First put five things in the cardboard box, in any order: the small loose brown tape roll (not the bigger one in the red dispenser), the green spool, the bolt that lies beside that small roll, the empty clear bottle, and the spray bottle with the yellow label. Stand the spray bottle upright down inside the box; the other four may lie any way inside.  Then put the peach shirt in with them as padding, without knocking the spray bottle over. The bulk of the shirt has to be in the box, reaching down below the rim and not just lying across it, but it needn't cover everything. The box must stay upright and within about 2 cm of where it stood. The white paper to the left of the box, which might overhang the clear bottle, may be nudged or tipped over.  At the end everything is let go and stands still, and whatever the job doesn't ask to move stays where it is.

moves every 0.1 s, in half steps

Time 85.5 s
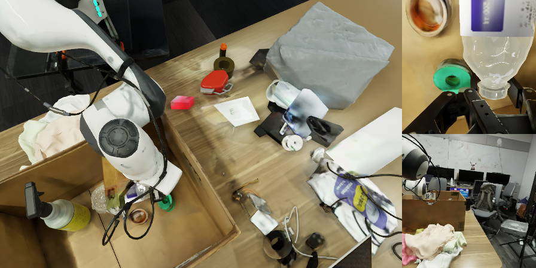C562 R473683304506600505476497597037e405571390

R499498504502500501528
R499498504502500501528
R499496504502500501521
R499496504502500501512
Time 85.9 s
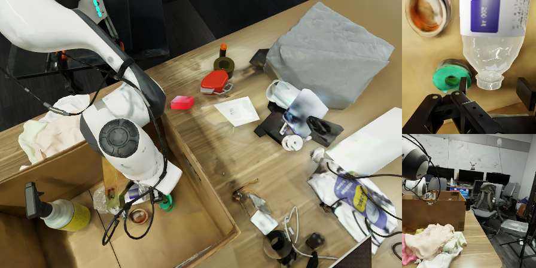C562 R473683305506600505476496597060e405571390

R501494504
R501464503
R501434503
R499386502
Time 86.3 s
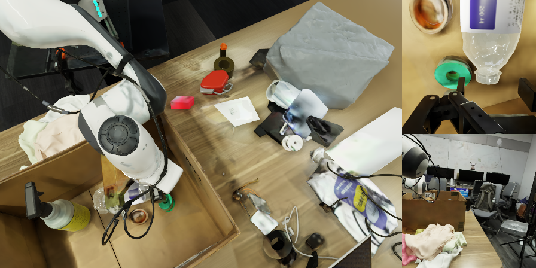C562 R474679304505600505476496597064e405568391

R499346504
R496320507
R492310510
R491314514
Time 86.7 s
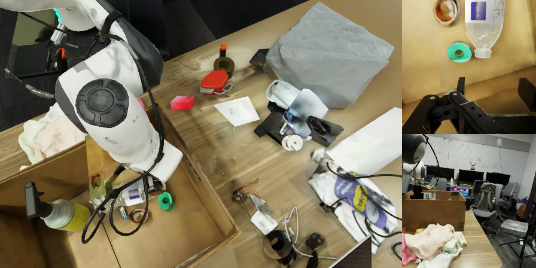C562 R474652303505600504476497597064e404557395

R491320514
R487372515503524497500
R483418513504546495500
R466458518503562497500
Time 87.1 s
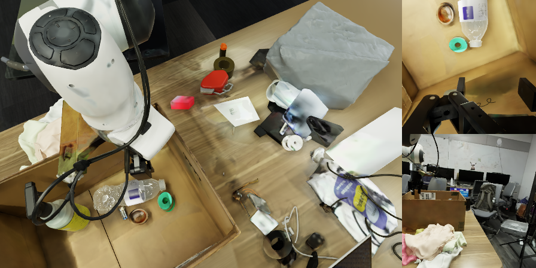C562 R473630305505600504485497599064e402547400

R449480527505570497500
R425484540504572499500
R408478547501574498500
R384474562498576499500
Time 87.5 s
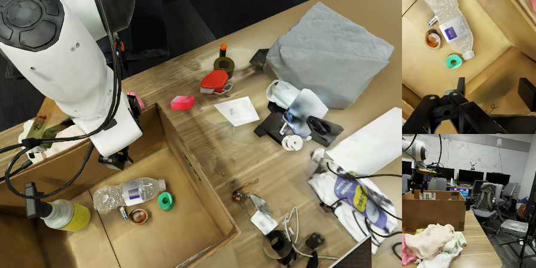C562 R464626310505600505524493597064e396537406

R365474575498576499500
R350476589497576501500
R342478595496574501500
R356486591495576503500
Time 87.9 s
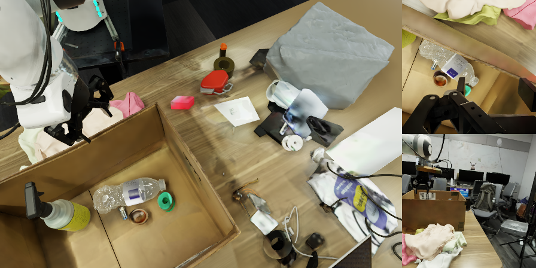C562 R446623319506600505554492584064e389524418

R373492582495576503500
R394502572493576502500
R408510562493576502500
R419520553494576500500
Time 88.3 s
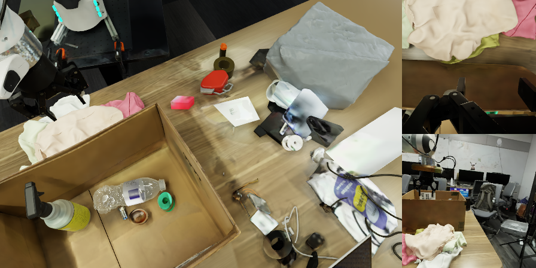C562 R428623330503600504581495558064e387515434

R423526546494576500500
R432536539494574500500
R439542532494574500500
R447550527494574500500
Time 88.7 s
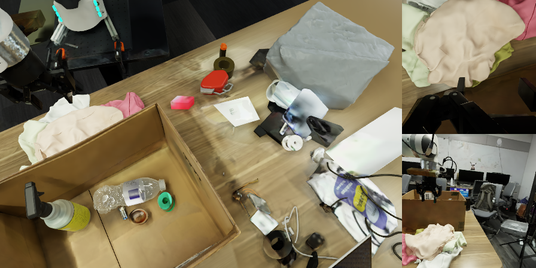C562 R416628338502600503597498524064e387512441

R454558523494576500500
R461568516494576500500
R465574511494574500500
R471586505493572502500
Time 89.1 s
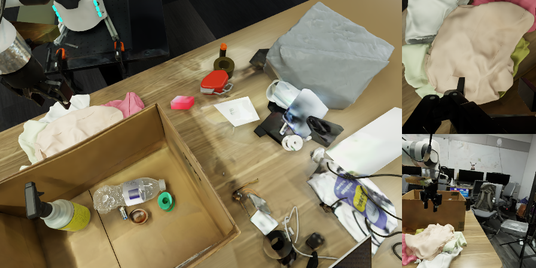C562 R409639344501600503598499480064e386512441

R475596498493572502500
R484608490495570503500
R492616487496570501500
R500612481496550501500
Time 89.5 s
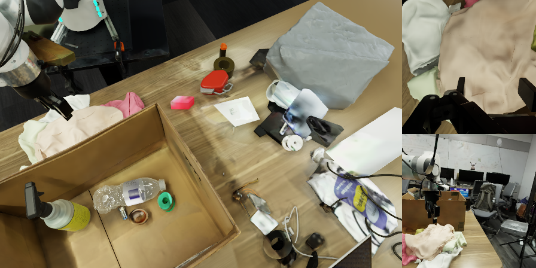C562 R405653346499600502585502447064e384514435

R507606479496532499500
R510574476496516499500
R510544476494508498500
R510520472494504498500
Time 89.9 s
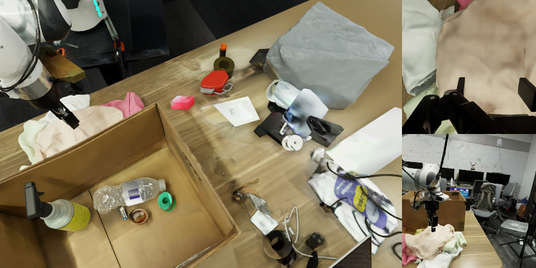C562 R405664347500600503579502439064e383518427

R510506472494502500500
R510502472494500500500
R509504473494500500500
R508506477
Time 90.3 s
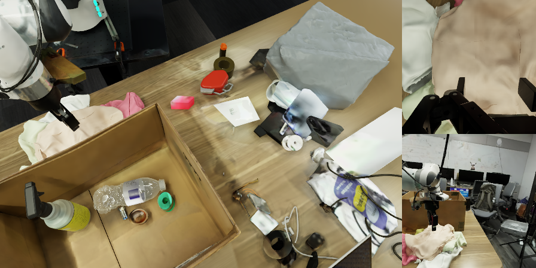C562 R405664344499600501579501438064e383519427

R503508484
R501508492
R499504496
hold
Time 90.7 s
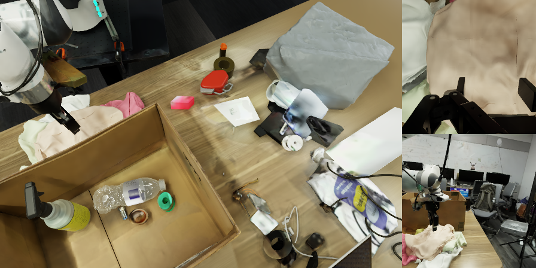C562 R406665343500600500579500438064e383520425

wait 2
R501498503
R501498503
R501498503
R499498504
R499498504
R499498504
R499498504
R499498504
R499498504
R499498504
R499498504
R499498504
R508518503
R514538503
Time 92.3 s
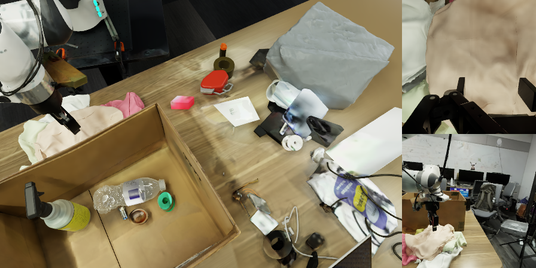C562 R406665343499600500579500438064e383520424

R516554501
R517566499
R512572496
R507572492
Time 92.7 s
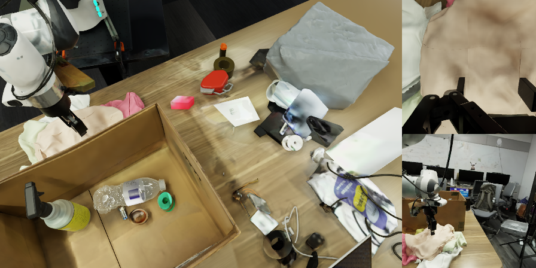C562 R408672344499600500579501438064e383523420

R504570489
R503568486
R503566484
R504566482
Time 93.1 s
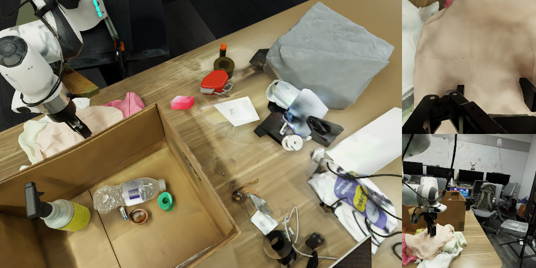C562 R408679345500600500579500438064e384526416

R504552482
R504536482
R502524482
R501516484
